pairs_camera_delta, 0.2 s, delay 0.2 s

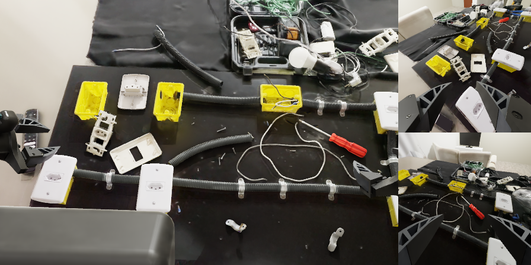R 359 59 712, -24 -36 90, 95 -28 14, 89. L -327 16 771, 54 -3 84, 56 75 -34, 60. Camera 819, 0 -50 -86

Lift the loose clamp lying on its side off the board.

L: position x=+13 y=+38 z=-6 rotation rx=-2.1 ry=+4.3 rz=+16.7 grip=-14
